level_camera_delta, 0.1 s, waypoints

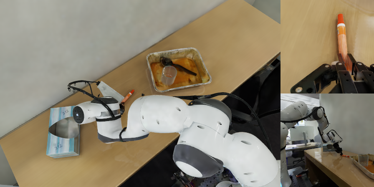R -95 957 440, 40 76 51, 78 1 -63, 15. Camera 974, 1 89 46, 100 -1 0

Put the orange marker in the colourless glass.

R500450500499500500485
